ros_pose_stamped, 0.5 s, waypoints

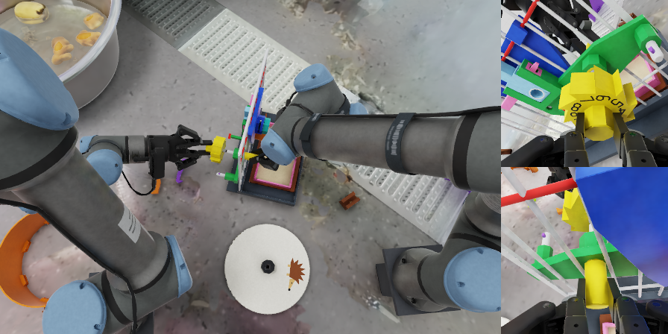R 361 19 175, 4 72 -69, 92 -30 -26, 21. L 400 154 169, 10 -95 -31, -61 19 -77, 27. Camera 43 84 973, 34 -6 -94, -8 -100 3
right_pose: {position: {x: 0.3608, y: 0.0188, z: 0.1751}, orientation: {x: -0.773, y: -0.498, z: -0.230, w: 0.319}}
right_gripper: {position: 0.0211}
left_pose: {position: {x: 0.4004, y: 0.1536, z: 0.1694}, orientation: {x: 0.290, y: -0.756, z: 0.567, w: 0.152}}
left_gripper: {position: 0.0270}

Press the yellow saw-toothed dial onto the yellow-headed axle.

right_pose: {position: {x: 0.3619, y: 0.0209, z: 0.1760}, orientation: {x: -0.771, y: -0.498, z: -0.233, w: 0.320}}
right_gripper: {position: 0.0000}
left_pose: {position: {x: 0.3983, y: 0.1443, z: 0.1699}, orientation: {x: 0.291, y: -0.755, z: 0.568, w: 0.152}}
left_gripper: {position: 0.0001}
